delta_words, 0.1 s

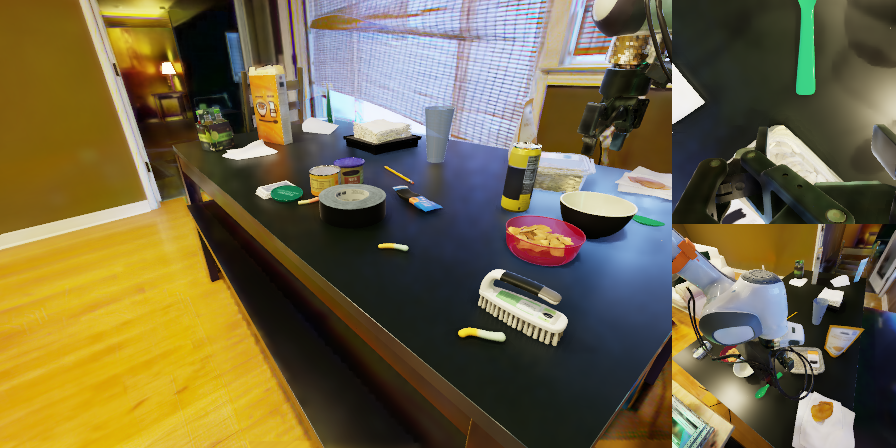R 560 206 694, -2 100 3, -95 -1 -31, 79. Camera 327, -2 45 89, 100 6 0

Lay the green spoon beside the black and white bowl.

R right 2 up 4 near 13 tipnear 2 tipright 1 open 9
